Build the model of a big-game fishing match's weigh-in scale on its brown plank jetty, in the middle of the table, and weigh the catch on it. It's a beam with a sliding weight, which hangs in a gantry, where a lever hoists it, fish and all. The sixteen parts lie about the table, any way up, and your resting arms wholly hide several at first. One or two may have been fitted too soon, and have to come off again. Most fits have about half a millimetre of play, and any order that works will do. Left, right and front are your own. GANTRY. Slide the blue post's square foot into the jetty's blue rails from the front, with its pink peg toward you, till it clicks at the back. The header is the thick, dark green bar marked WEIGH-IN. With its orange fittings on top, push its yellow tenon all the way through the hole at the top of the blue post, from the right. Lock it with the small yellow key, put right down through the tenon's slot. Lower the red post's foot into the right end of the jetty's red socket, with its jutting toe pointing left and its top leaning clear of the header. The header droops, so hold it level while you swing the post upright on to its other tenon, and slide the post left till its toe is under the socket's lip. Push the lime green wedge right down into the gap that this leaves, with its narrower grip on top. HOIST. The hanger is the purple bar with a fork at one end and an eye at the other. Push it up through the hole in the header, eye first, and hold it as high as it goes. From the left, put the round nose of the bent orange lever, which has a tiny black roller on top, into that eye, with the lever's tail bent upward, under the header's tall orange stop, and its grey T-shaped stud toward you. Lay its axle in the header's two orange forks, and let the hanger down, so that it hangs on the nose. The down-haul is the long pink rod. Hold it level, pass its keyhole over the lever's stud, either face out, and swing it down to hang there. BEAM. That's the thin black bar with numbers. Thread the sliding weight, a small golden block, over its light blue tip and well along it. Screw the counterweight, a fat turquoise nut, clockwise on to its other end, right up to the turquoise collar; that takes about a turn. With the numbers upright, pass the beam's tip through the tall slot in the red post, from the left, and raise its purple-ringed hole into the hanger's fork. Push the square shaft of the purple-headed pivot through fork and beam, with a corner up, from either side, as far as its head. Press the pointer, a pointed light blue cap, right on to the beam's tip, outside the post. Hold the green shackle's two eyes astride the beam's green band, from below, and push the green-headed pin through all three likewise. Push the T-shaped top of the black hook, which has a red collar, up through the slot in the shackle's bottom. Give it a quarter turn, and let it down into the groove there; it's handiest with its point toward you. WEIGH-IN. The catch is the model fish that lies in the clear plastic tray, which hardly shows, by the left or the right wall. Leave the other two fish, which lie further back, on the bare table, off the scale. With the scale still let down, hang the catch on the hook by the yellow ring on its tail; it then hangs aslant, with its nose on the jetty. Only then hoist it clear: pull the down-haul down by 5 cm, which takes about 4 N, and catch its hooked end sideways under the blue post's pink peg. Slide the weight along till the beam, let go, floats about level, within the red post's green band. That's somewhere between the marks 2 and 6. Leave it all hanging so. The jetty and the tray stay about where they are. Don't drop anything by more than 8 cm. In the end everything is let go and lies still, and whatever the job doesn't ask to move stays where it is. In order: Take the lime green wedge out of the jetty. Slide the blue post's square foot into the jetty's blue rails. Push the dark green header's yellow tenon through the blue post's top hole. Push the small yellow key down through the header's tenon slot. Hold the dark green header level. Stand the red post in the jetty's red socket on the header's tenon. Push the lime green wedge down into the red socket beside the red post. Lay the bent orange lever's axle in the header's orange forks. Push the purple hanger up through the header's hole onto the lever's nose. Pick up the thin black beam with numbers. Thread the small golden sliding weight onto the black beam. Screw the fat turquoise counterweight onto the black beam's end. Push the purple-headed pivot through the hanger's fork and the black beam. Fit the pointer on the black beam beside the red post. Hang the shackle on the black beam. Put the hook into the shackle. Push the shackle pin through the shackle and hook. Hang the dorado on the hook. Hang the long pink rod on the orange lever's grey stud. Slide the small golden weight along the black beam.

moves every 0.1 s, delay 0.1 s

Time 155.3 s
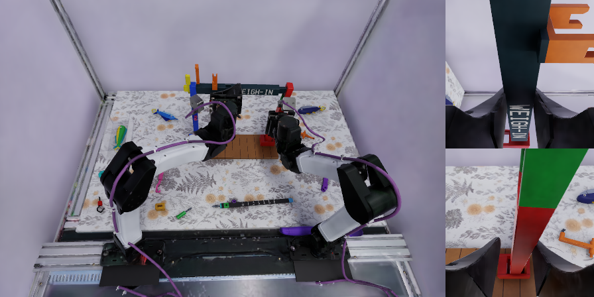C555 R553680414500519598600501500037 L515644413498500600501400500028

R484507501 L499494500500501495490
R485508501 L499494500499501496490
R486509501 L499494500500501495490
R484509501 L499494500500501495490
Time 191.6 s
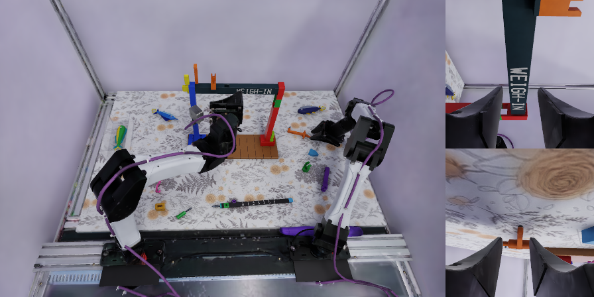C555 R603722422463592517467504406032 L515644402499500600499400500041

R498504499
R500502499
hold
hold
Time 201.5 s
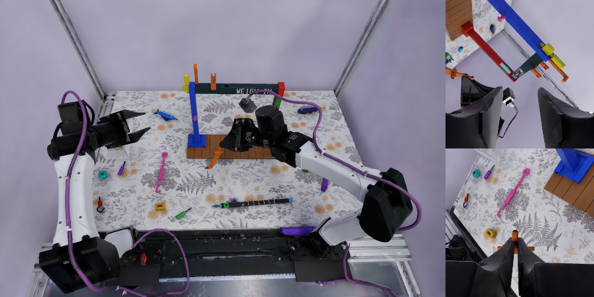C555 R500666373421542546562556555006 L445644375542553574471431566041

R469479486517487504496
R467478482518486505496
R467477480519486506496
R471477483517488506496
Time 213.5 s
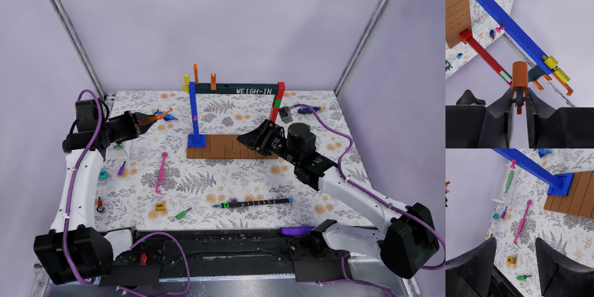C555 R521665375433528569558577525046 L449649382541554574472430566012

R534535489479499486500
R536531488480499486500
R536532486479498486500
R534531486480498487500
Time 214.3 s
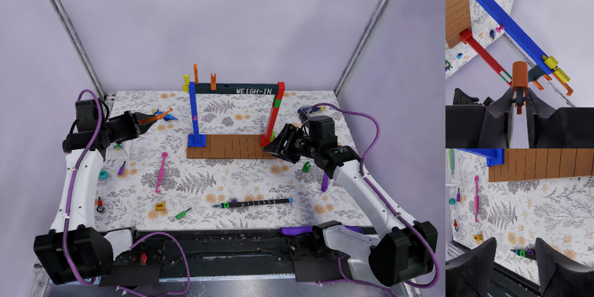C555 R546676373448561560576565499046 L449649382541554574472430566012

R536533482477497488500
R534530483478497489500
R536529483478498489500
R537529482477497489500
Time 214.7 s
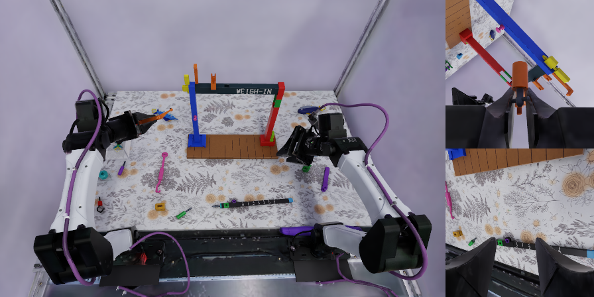C555 R558682371457575550582555488046 L449649382541554574472430566012

R535527483478498489500
R537528483478498489500
R539528481477499488500
R538526482478499489500
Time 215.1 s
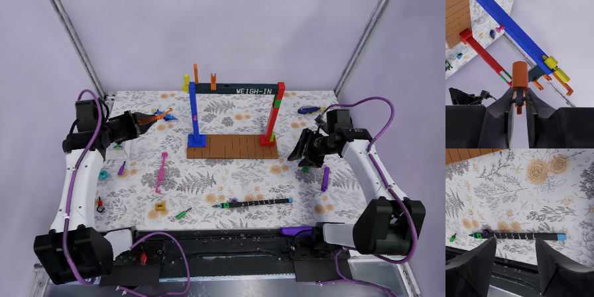C555 R569687369466586538587544479046 L449649382541554574472430566012

R541526482477500488500
R541526481477499488500
R539525481478499489500
R541525481477500489500
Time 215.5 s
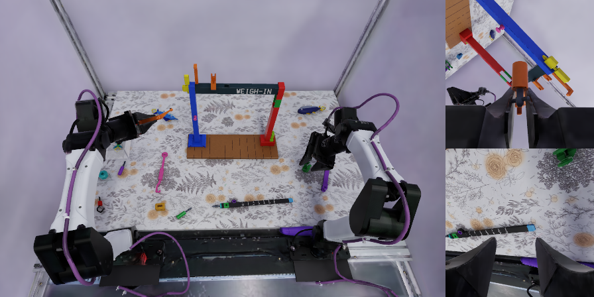C555 R581693368477594526591530471046 L449649382541554574472430566012

R542525480477500488500
R539522481478500489500
R537522481478500490500
R533520481479499491500
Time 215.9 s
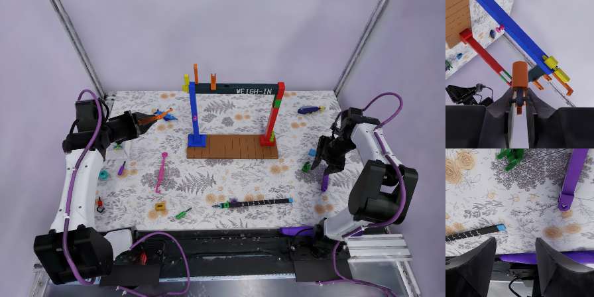C555 R593698366488598514593516466046 L449649382541554574472430566012

R530518481480500492500
R526517481481500493500
R518513483484499495500
R511514485487499498500
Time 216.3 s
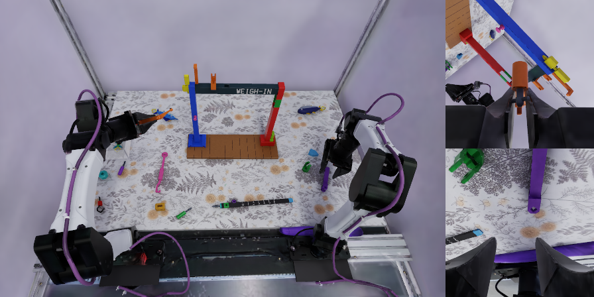C555 R601702365496600504593505463046 L449649382541554574472430566012

R506515485488499499500
R504516486489499500500
R503518486489499500500
R502520485490499501500
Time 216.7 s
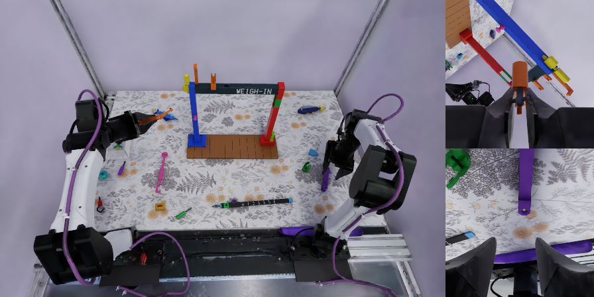C555 R603703365498600502593503464046 L449649382541554574472430566012

R501522485490500501500
R500522483489500501500
R500520484489500501500
R499517484489500502500
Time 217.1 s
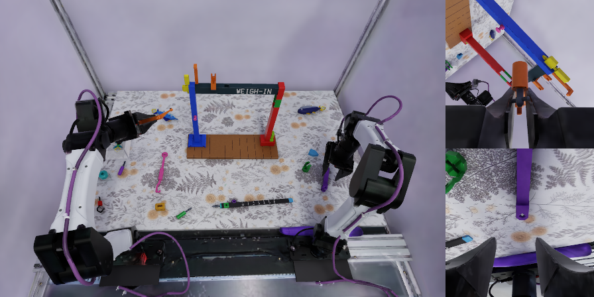C555 R603705365499600502593502464046 L449649382541554574472430566012

R499515484490500502500
R498514483489500502500
R498514483489500502500
R498514482489499502500
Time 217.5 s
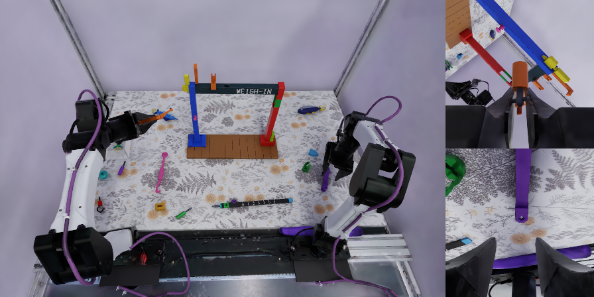C555 R604706365499600501593502464046 L449649382541554574472430566012

R498512484490500502500
R499507488493500501500
R499501493497500500500
R499499495
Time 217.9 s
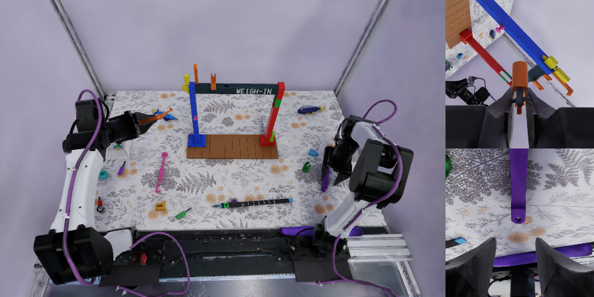C555 R604710362498600494593500464046 L449649382541554574472430566012

R499498496
R499498498
R500497500
R500498501
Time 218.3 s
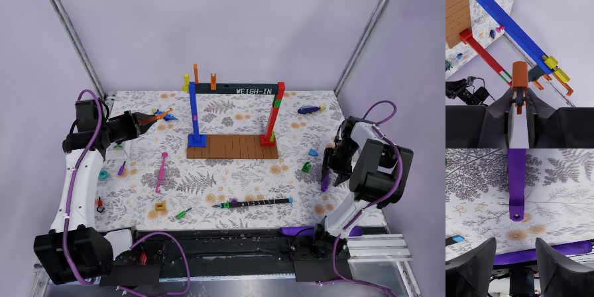C555 R603710361498600492593499464046 L449649382541554574472430566012

R500498501
R500498502
R500498501
R500498501
R500498501
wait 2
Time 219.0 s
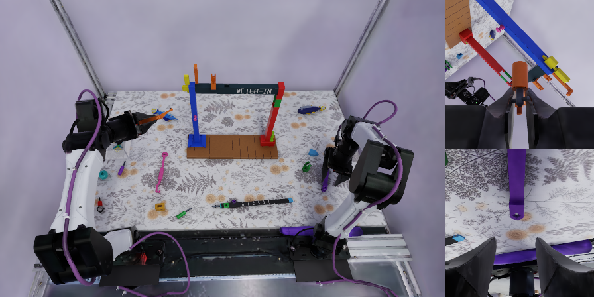C555 R603709361498600494593500464046 L449649382541554574472430566012

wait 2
R500508500
R500515500
R500520500
R501520503
R502519506
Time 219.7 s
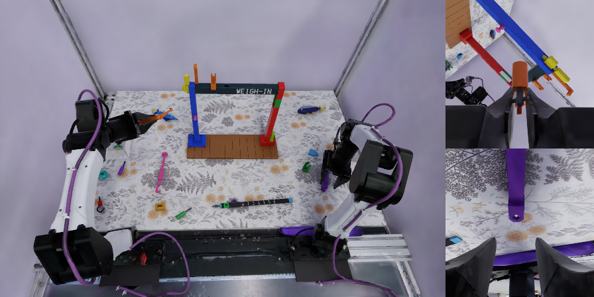C555 R603712359498600492593499464046 L449649382541554574472430566012

R502515506
R502515505
R501516504
R501517503
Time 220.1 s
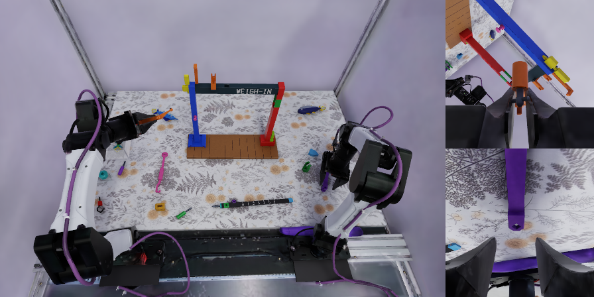C555 R603715360498600494593500464046 L449649382541554574472430566012

R501518503
R501516504
R501513504
R501510504
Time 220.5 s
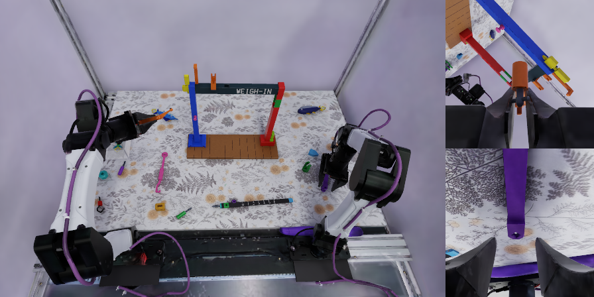C555 R603718360498600494593500464046 L449649382541554574472430566012

R501508503
R501508503
R501508502
R501508502
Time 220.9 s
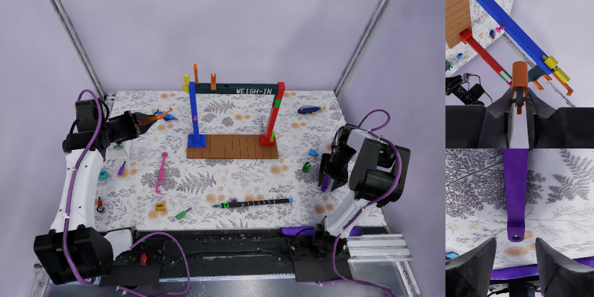C555 R603718360498600494593500464046 L449649382541554574472430566012

R500506501
R500504501
hold
hold
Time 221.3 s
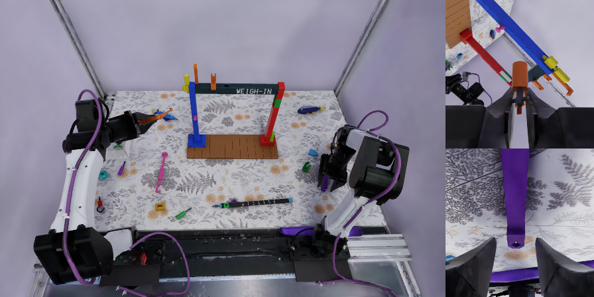C555 R603720361498600494593500464046 L449649382541554574472430566012

hold
hold
R500500499500500501460
R500500499500500501460
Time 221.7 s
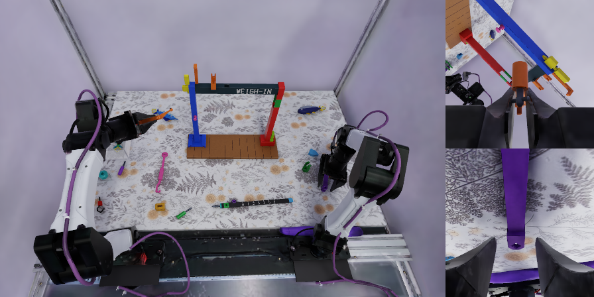C555 R603720361498600494593500464033 L449649382541554574472430566012

R500500499500500501467
R499499500500500501484
R499499500500500501484
R499500500500500501484
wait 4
R499485498 L506503507502507497490
R498470496500499499490 L513505514503514494490
R498469496 L513505513504514494490
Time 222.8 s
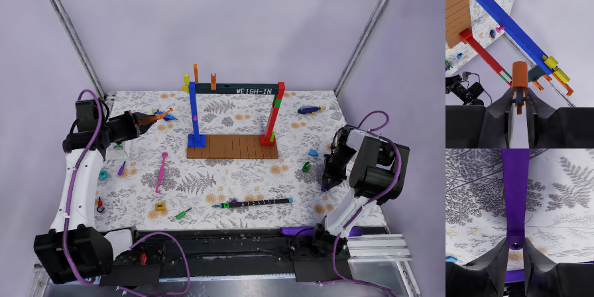C555 R603719359497600492593500464018 L449650384544553572473431567012

R497461491503494497490 L516503513505516494490
R496458485505490494490 L517496510508517494490
R493454476506486493490 L519496511509519493490
R494465479504488494490 L515496508507516494490
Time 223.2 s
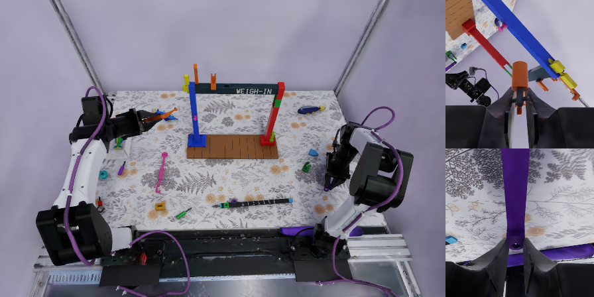C555 R602709357500600497595499469018 L452654389555550567478432570012

R493472470501486493490 L516494509508517493490
R494477465499485492490 L518491509510518492490
R494478463500484491490 L518490511510519492490
R494475469504482489490 L521495513510522491490
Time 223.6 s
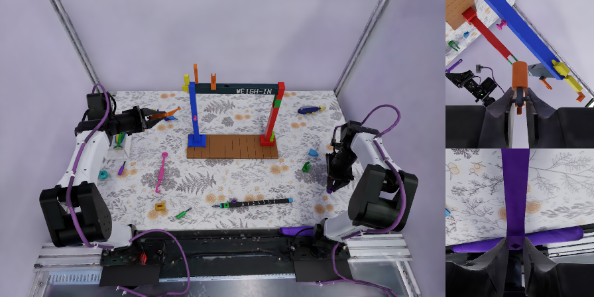C555 R599701348504600500598496482018 L455656393566545561482431570012

R495477475507480488490 L523496515510525490490
R493486493509479487490 L525496516511528488490
R493493508511480487490 L526497516511529487490
R492499527513483489490 L523496511511527488490
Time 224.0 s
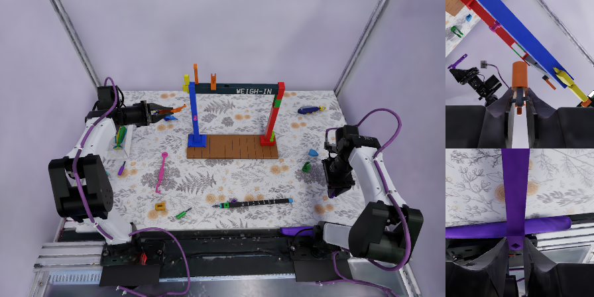C555 R596696343512599510599488502018 L461659401580536548491429569012

R492503541516486490490 L521494507510525489490
R492503548518489492490 L517492503509522489490
R488502552520491493490 L511491497506516491490
R484502553520492495490 L506493491503511493490
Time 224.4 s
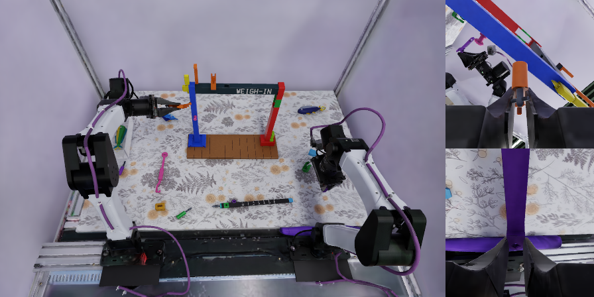C555 R591698352515596522597482515018 L466659407590527535499423563012

R480500554521492496490 L503494488500507495490
R476498553522493497490 L502493490500506495490
R472497552523494498490 L502494491499505496490
R469496551523494500490 L502494492499505496490
